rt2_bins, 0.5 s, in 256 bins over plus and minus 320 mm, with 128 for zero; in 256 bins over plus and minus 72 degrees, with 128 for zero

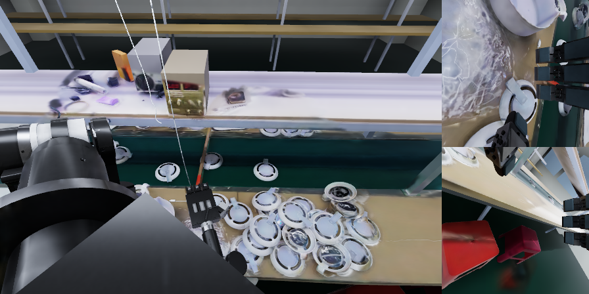R 533 -475 151, 64 21 -74, -17 98 13, 114, tips -112 -40 144, -162 -174 130, -136 -196 131, -110 -215 122. L 377 375 92, 16 7 -98, -8 100 6, 45, tips -110 63 133, -110 115 133, -86 133 133, -62 152 127. Base. Head 39 43. Camera 27 38 895, 57 46 -68, 63 -78 0

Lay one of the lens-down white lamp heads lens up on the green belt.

0 128 128 128 128 128 128 0 128 128 128 128 128 128 128 128 128 128 128 128 123 137 126 136 135 129 157 128 128 128 128 128 128 128 128 128 128 128 128 128 128 128 128 128
